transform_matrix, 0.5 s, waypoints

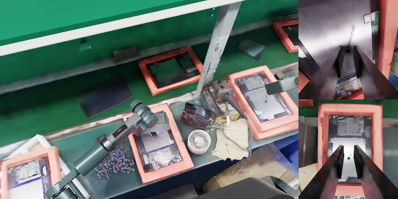R 414 -613 125, 41 0 -91, 1 -100 0, 17. L 411 -87 31, 0 -24 -97, -26 -94 23, 17. Camera 63 51 950, 48 -16 -86, -31 -95 0
right matrix: 0.911 0.010 0.412 0.414 0.010 -1.000 0.001 -0.613 0.412 0.003 -0.911 0.125; gripper: 0.017
left matrix: 0.966 -0.260 0.002 0.411 -0.251 -0.938 -0.240 -0.087 0.064 0.231 -0.971 0.031; gripper: 0.017

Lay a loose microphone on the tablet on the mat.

right matrix: 0.911 0.010 0.412 0.414 0.011 -1.000 0.002 -0.613 0.412 0.003 -0.911 0.125
left matrix: 0.965 -0.262 0.006 0.411 -0.253 -0.938 -0.237 -0.070 0.068 0.228 -0.971 0.078
